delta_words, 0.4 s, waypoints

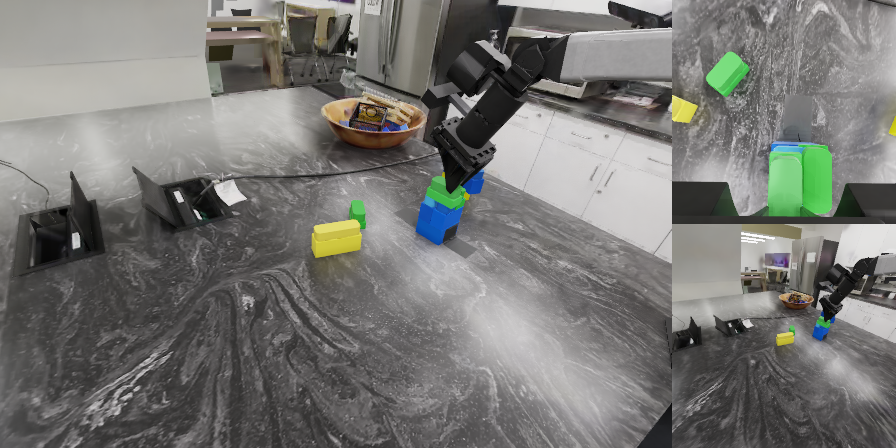R 245 316 592, -28 89 36, 75 -3 66, 23. Camera 454, 3 58 82, 100 -5 0

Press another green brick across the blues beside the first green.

R left 5 down 11 away 4 tipleft 1 close 23
